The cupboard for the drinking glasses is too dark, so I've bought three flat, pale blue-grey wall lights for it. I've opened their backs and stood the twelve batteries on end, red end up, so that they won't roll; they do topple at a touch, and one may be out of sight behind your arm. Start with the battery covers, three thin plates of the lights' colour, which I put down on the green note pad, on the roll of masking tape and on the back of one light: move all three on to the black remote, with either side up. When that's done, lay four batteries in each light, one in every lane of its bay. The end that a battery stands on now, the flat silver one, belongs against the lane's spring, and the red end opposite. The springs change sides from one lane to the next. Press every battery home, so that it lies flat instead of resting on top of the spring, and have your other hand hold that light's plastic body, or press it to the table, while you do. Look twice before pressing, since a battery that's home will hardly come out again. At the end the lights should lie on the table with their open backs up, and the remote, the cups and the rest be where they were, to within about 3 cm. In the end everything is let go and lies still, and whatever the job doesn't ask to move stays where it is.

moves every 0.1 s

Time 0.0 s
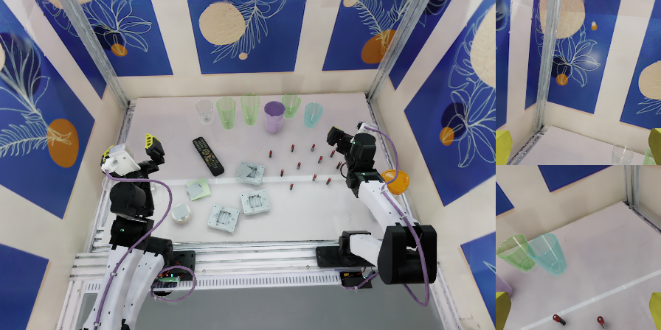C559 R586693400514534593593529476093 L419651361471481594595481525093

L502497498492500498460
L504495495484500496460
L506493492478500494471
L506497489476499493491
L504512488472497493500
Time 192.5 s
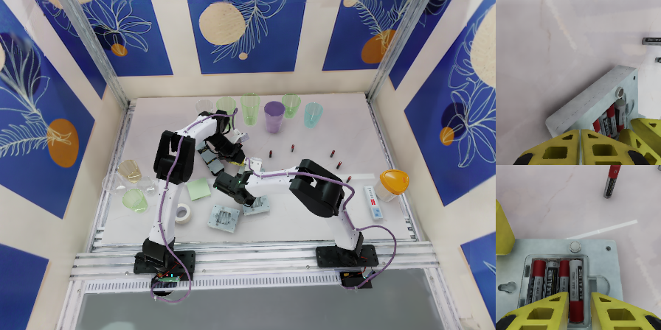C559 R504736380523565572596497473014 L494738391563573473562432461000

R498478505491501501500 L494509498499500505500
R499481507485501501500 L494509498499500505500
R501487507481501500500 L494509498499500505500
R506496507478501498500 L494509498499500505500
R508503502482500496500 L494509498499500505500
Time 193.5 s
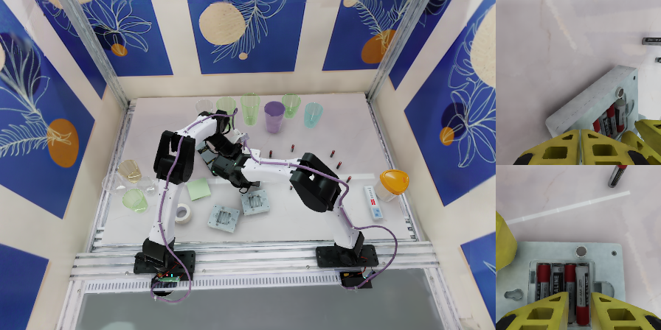C559 R503735382525580555596489472014 L494738391563573473562432461000

R502495502495500500500 L494509498499500505500
R503495502496500500500 L494509498499500505500
R503495503496500500500 L494509498499500505500
R502496503 L494509498499500505500
R502497502 L494509498499500505500
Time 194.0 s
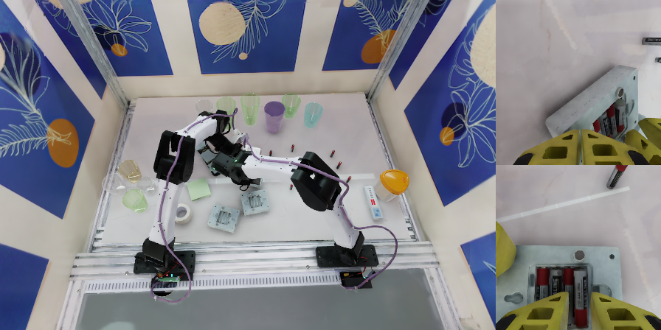C559 R504734383525582552595489472014 L494738391563573473562432461000

L494509498499500505500
L494509498499500505500
L494509498499500505500
L494509498499500505500
L494509498499500505500
L494509498499500505500
L494509498499500505500
L494509498499500505500
L494509498499500505500
L494509498499500505500
R499499502501500500494 L494509498499500505500
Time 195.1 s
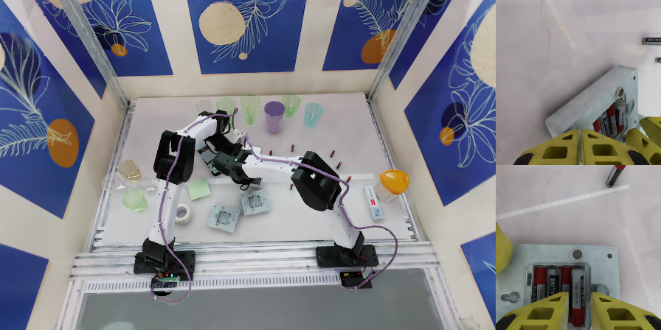C559 R504734383525582551596488473012 L494738391563573473562432461000

R500500504500500500494 L494509498499500505500
R500501508 L494509498499500505500
R501503512 L494509498499500505500
R502505512 L494509498499500505500
R502507510 L494509498499500505500
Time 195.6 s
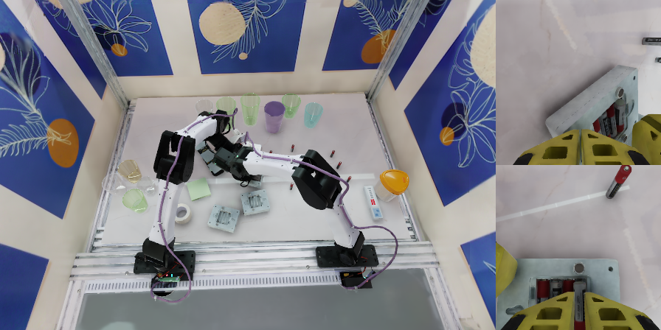C559 R505733386525582551595488472006 L494738391563573473562432461000

R500509506 L494509498499500505500
R498509503 L494509498499500505500
R496508502 L494509498499500505500
R496509502 L494509498499500505500
R497511502 L494509498499500505500
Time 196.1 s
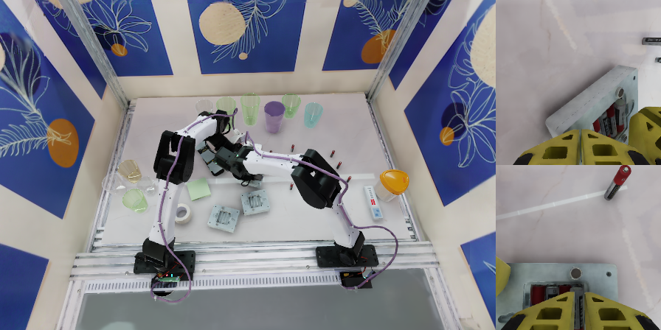C559 R506734386526582551595487473006 L494738391563573473562432461000

R497512502 L494509498499500505500
R499515500499499501500 L494509498499500505500
R501520497498499500500 L493509498499500505500
R505529492494499498500 L494509498499500505500
R509537487491500497500 L494509498499500505500
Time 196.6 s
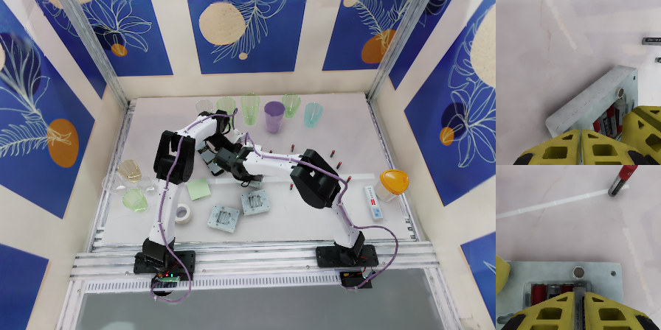C559 R505736386525583550596487474006 L494738391563573473562432461000

R508533489492500497500 L494509498499500505500
R509532487491500497500 L493509498499500505500
R511537484489500496500 L494509498500500505500
R511536484489500497500 L494509498499500505500
R511536484490500496500 L494509498499500505500
R506523493495500498500 L494509498499500505500
R502509500501500500500 L494509498499500505500
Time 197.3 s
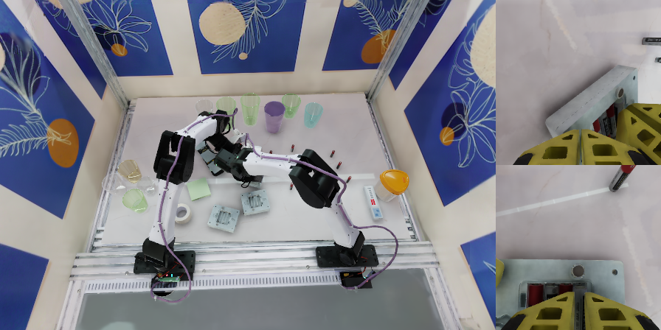C559 R505737386526583550596486474006 L494738391563573473562432461000

R502510500 L494509498499500505500
R502511499 L494509498499500505500
R502511499 L494509498499500505500
R502511498 L493509498499500505500
R503511498 L494509498499500505500
R503511498 L494509498499500505500
R503511498 L494509498499500505500
R503510498 L494509498499500505500
R502509498 L493509498499500505500
R502509498 L493509498499500505500
R502509498 L494509498499500505500
R502509497 L494509498499500505500
R502508498 L494509498499500505500
R502508497 L494509498499500505500
R502508497 L494509498499500505500
R502508498 L494509498499500505500
R502508497 L493509498499500505500
R502508497 L494509498499500505500
R502501499 L497504499500500502500
R502494500500500500500 L500500500500500500500
R501487500 L500498500
R501481500 L500496500
R501471500 L499490500
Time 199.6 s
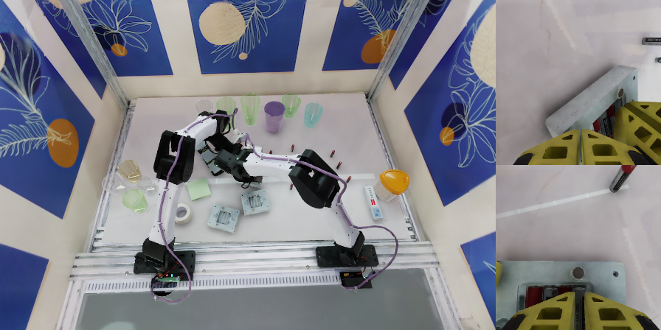C559 R506737386526582550596487474006 L494738391563573473562432461000

R500462500 L499483500
R512457507506494502500 L499473500
R523456515511487504500 L499463500
R535460521515484505500 L500463496500498499500
R532464532518483507500 L502462491499496497500
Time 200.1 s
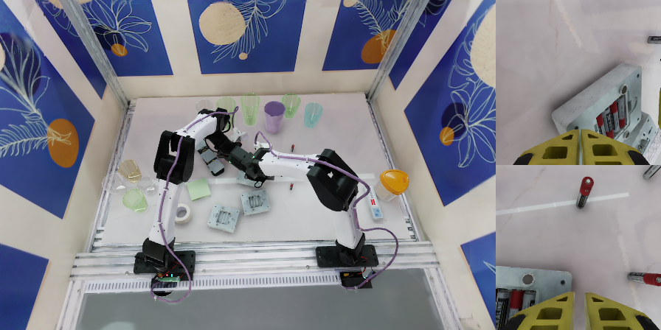C559 R517732386522581554597485483006 L492737392559576473566435461000

R521468536519483508500 L503464487498495496500
R517473537519482509500 L503459479499493495500
R516475536519482509500 L503458474501491495500
R517475537520481510500 L504456470502489495500
R505471533518485510500 L508456483505491494500
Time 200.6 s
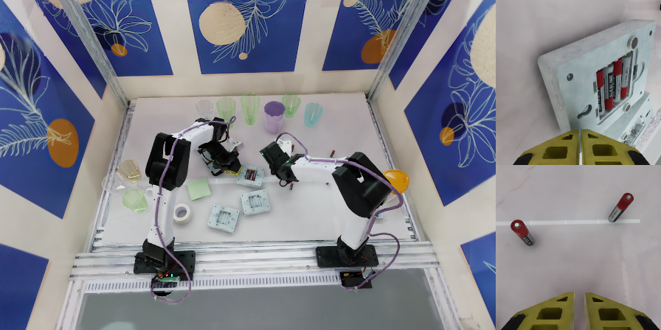C559 R534733395511575565599489497006 L489737379558576471571436472000

R503472533519484511500 L510458484506490492500
R504473534520482511500 L509462480506489492500
R511477533520481511500 L506466469504488493500
R506473531518485510500 L509463482506491492500
R497470530520484510500 L511465490507491491500
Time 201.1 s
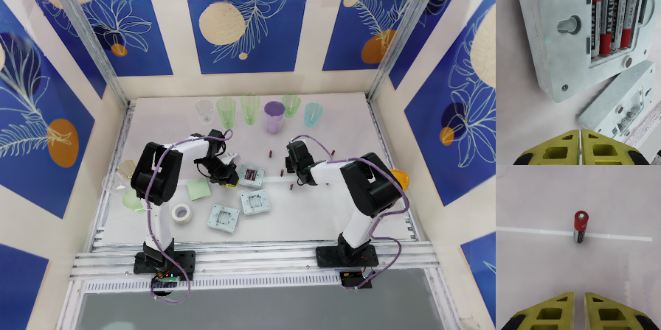C559 R545737402498570572599493509006 L488736366559577476575437480000

R492471528521484510500 L511470494507491491500
R494477524519484509500 L509473489506492492500
R498480524518487508500 L510472491505493492500
R495482522516488507500 L511470496506494491500
R492482518514488506500 L511469500507495491500
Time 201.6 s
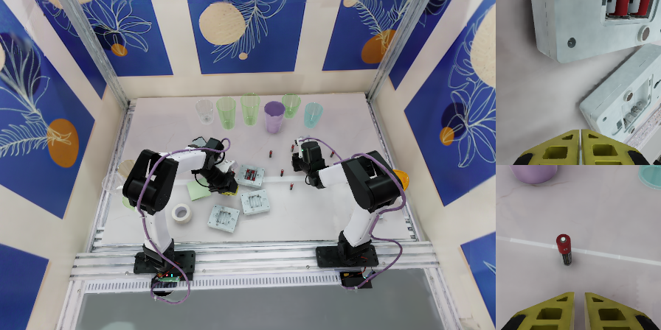C559 R549737406486561578598497520006 L487738359560578480577438487000

R489480516513491505500 L511470500506495491500
R488478514511493505500 L511471501506496491500
R488479512510494505500 L511472500506496491500
R489481510509496504500 L510473501506496491500
R491482509508497504500 L511472501506497491500
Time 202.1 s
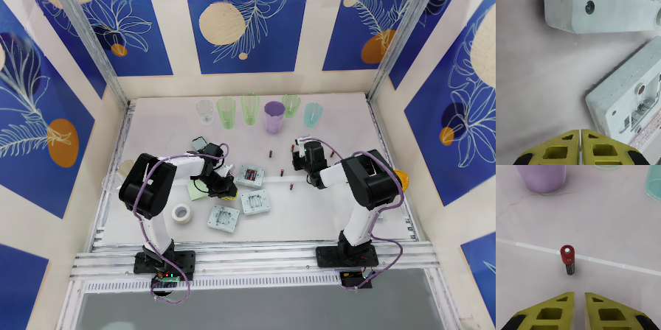C559 R548736408481557580597498525006 L487740356560578482578438491000

R492483509507497504500 L512470505506498491500
R492485507506497503500 L512468507506498491500
R494488506505498503500 L512468507506499491500
R496491505504499502500 L511468506506499491500
R498493503 L511468505506500491500
